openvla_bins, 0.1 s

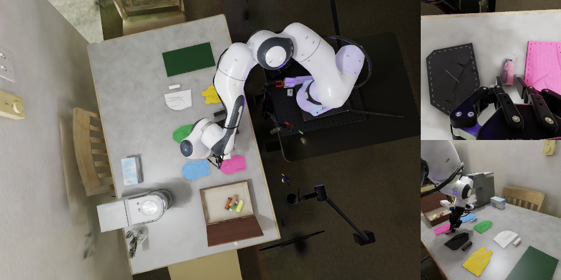R 74 47 1396, 49 4 87, 12 99 -11, 33. Camera 1414, 0 -10 -99

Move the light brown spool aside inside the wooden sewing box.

128 129 118 128 128 128 95
